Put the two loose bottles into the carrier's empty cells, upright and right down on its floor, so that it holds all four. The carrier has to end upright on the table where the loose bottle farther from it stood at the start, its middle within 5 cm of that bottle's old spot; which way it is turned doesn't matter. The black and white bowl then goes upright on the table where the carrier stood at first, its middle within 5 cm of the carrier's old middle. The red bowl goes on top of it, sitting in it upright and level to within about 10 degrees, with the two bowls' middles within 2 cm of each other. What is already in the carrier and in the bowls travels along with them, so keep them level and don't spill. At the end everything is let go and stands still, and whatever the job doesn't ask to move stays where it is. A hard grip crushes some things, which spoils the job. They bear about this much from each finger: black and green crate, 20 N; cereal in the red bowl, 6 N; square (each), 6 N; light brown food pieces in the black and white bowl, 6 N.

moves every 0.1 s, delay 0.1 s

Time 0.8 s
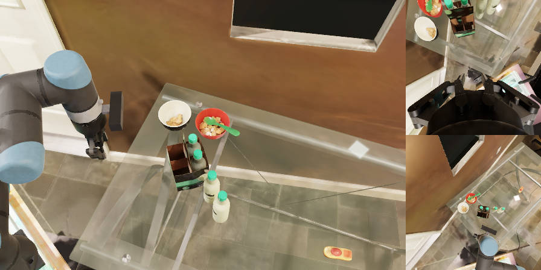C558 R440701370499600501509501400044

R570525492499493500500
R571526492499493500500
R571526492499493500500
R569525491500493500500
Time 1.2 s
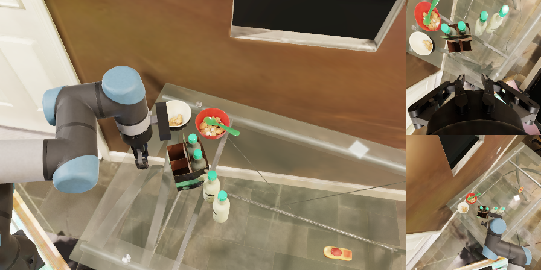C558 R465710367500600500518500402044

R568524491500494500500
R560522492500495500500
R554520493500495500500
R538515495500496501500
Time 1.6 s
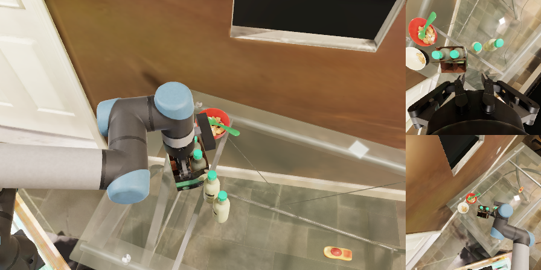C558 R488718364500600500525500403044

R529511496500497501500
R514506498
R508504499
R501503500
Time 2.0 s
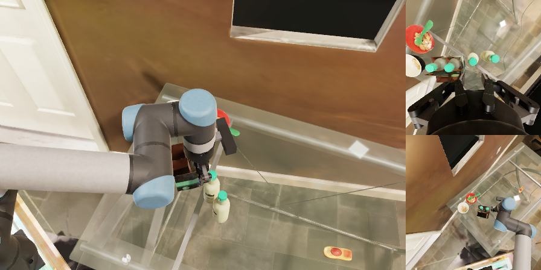C558 R495720363500600500527500404044

R501502500
hold
hold
R499502500
R499502500
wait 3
R501502500
R502502500
R510505503
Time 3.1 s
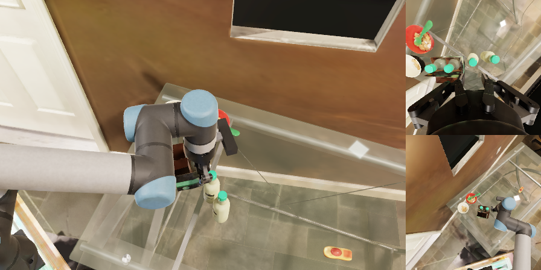C558 R496721363499600500527500404044

R516507505
R522515507
R522521507
R515524505
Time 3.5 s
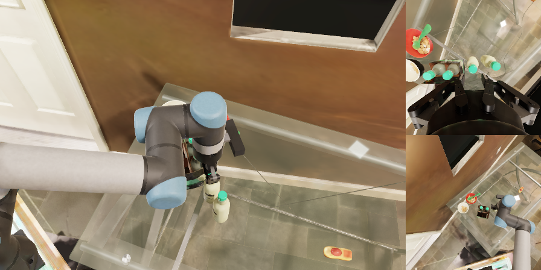C558 R502726365499600500527500404044

R507522503
R501514501
R500508501
R500502501500500499492
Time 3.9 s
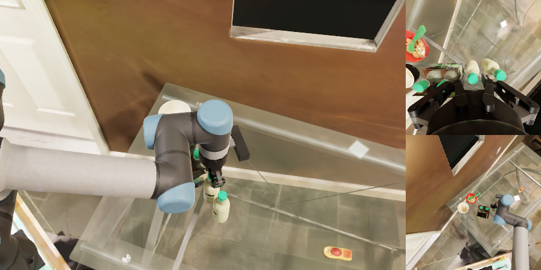C558 R504732365499600500527500404044

R500501501500500499492
R500500501500500500493
hold
hold
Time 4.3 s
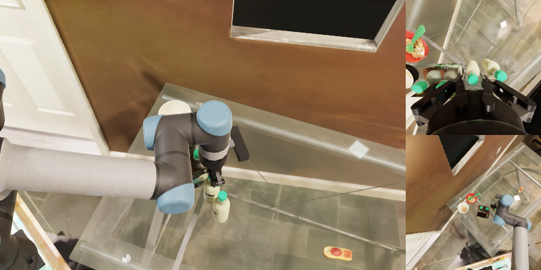C558 R504733365499600500527500404036

hold
hold
R500499500500500500464
R500499500500500500464
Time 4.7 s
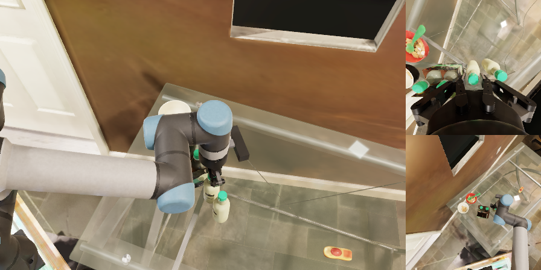C558 R504732365499600500527500404035

R500498500500500500465
R500497500500500500477
R500489500500500499477
R501482500500500499477
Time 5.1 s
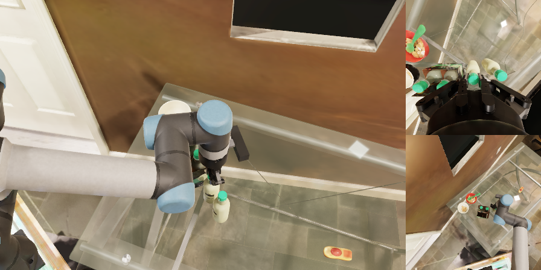C558 R504732365499600500527500404023

R501465500
R501455500
R501440500
R501433500
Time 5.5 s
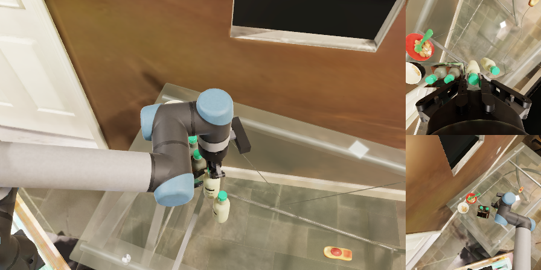C558 R504718365499600500527500404023

R501427500
R500428500
R496435504
R492441508
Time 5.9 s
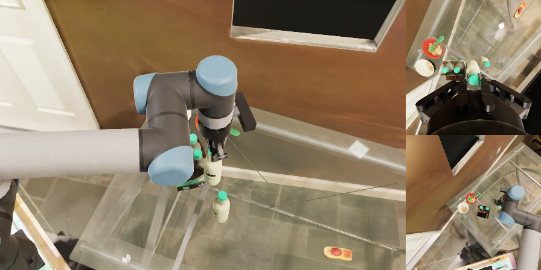C558 R504693366499600500527500404023

R478462520
R468478529
R457497539
R455503542
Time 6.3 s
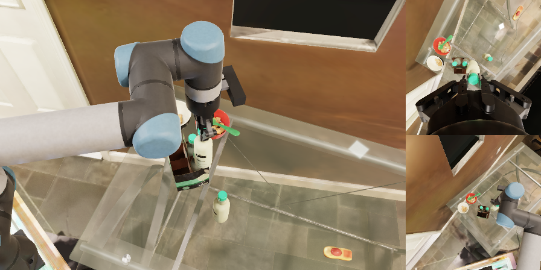C558 R494684375500600500527500404023

R456508540
R461507536
R471505526
R479503520
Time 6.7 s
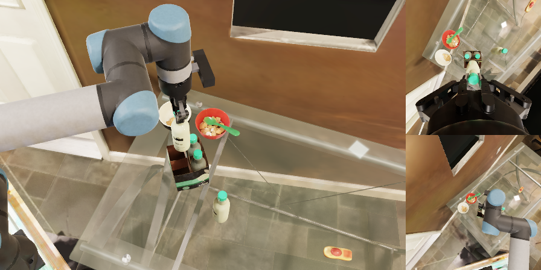C558 R480687389500600500527500404023

R489501510
R494500505
R498499501
hold
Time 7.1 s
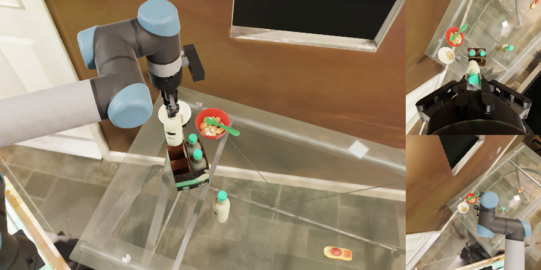C558 R477687392500600500527500404023

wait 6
R500502500
R500504500
R500512500
R500518500500500501490
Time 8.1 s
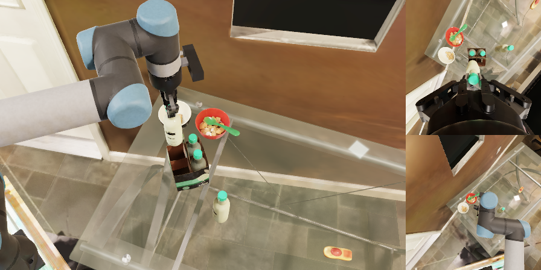C558 R477688392500600500527500404023

R501528501
R502533501
R502534501
R501531500
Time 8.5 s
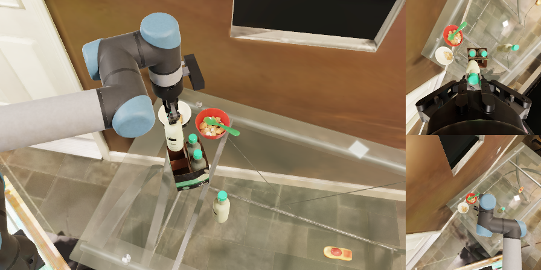C558 R477698392500600500527500404023

R501526500
R500524500
R500527500
R500533500
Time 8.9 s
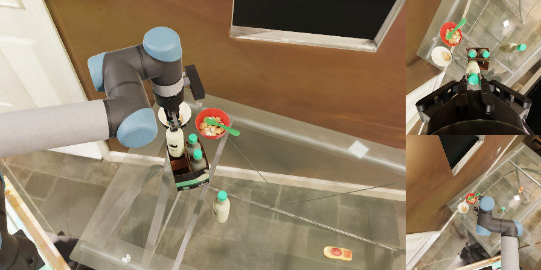C558 R477707392500600500527500404023

R500543500
R500549500
R500548500
R500543500
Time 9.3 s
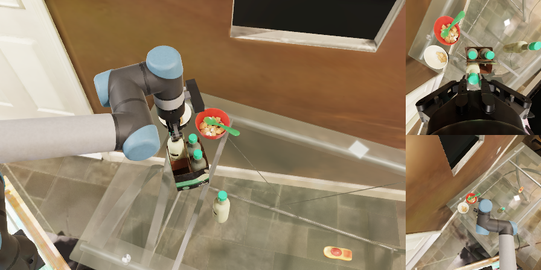C558 R477722392500600500527500404023

R500531500
R499523500
R500513500
R500509500
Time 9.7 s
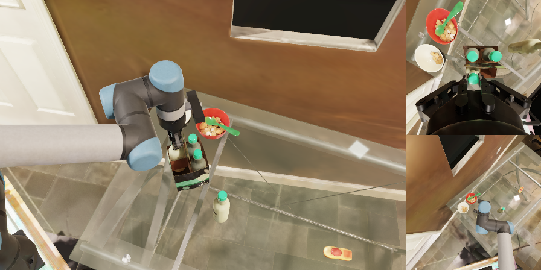C558 R477730392500600500527500404023

R500505500500500501521
R499504500500500501521
R499503499500500501521
R500503499500500501513
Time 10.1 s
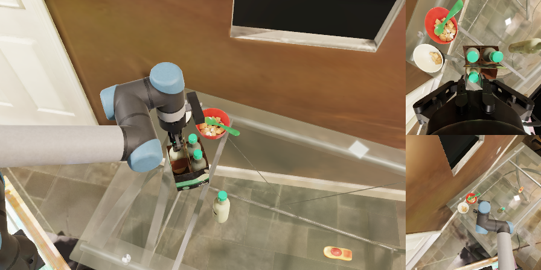C558 R477730392500600500527500404043

R500503500
R500502500
hold
R500499500
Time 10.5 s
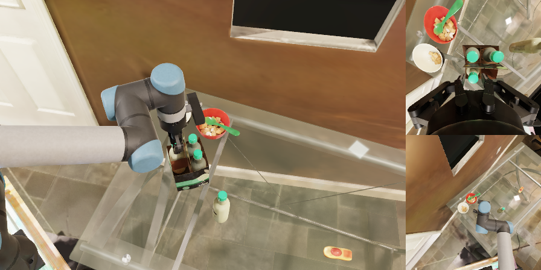C558 R477731392499600500527501404043

R500497500
R500488500
R500480500
R501467499
R502461498
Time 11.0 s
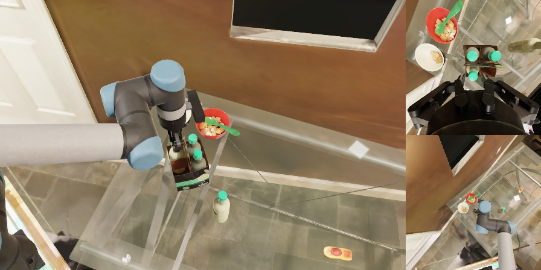C558 R477726392498600500527501404043

R511466484
R518477470
R528492452
R532498445
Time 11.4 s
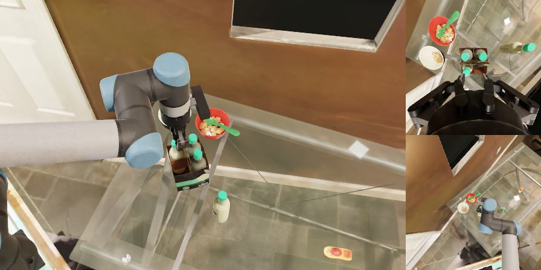C558 R482717383498600500527501404043

R537503438
R538504436
R535504440
R532504445
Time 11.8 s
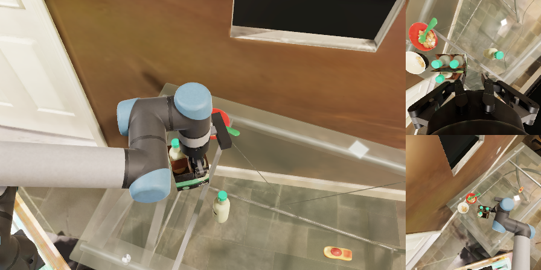C558 R495719360499600500527501404043

R524503460499500499500
R519502470
R510501484
R506500490
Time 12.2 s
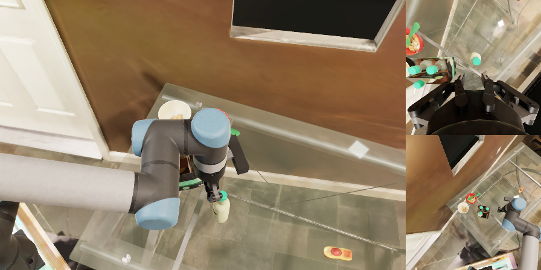C558 R502720348499600500527500404043

R502500497
R502500498
hold
hold
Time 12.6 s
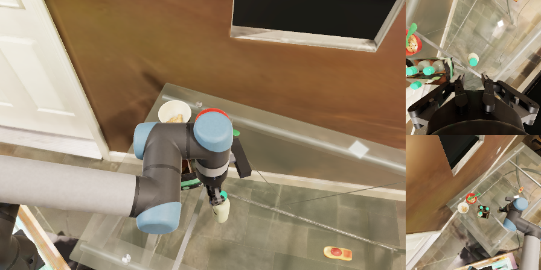C558 R503720347499600500527500404043

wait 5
R502500500
R503501501
R510506503
R515511504
R520520506
R519525506
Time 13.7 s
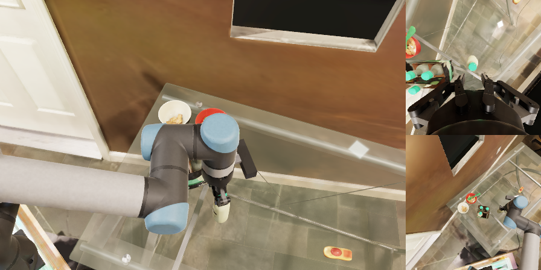C558 R507723348500600500527500404043

R512526505
R505523502
R500516501
R499510501
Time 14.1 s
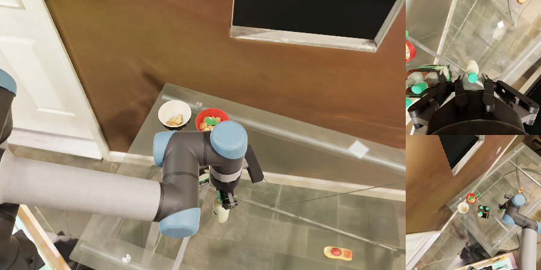C558 R511732349500600500527500404043

R499504501501500500492
R498502501501500500492
R499501501500500500493
R498501501
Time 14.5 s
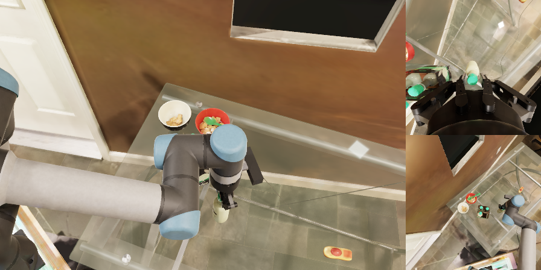C558 R511732349500600500527500404036

hold
hold
hold
hold
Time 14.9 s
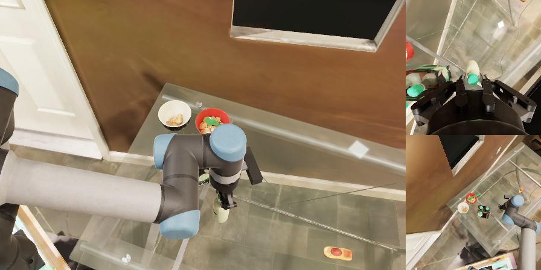C558 R511733349500600500527500404036

R500499500500500500464
R500499500500500500464
R500497500500500500465
R500496500500500500477
